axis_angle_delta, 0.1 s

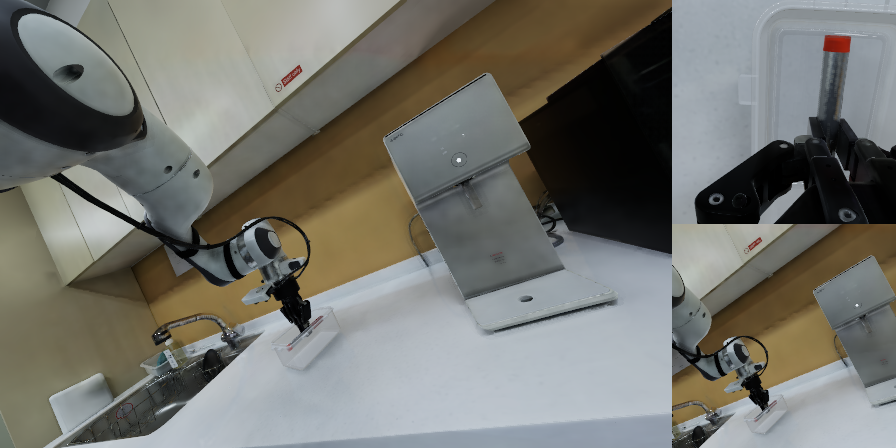R 638 168 59, 0 0 -100, 38 93 0, 16. Camera 137 -256 274, 93 36 3, 34 -83 -45

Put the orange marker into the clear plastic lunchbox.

position: 0.5 0.5 -2.8; rotation: -0.09 -0.11 -0.99 0.9; gripper: 0.0
